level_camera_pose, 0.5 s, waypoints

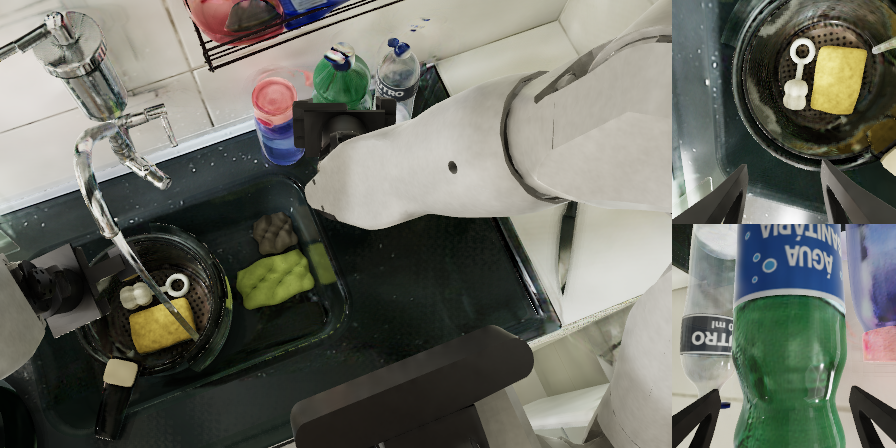R 12 812 452, 1 59 81, -100 1 1, 89. L -343 894 210, 3 96 27, 42 23 -88, 49. Camera 1125, 0 95 32, 100 0 0
R503703363501559581400501501089 L414724303503596527542523412049

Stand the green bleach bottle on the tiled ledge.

R503703369500559581400500500090 L414724303503596527542523412050
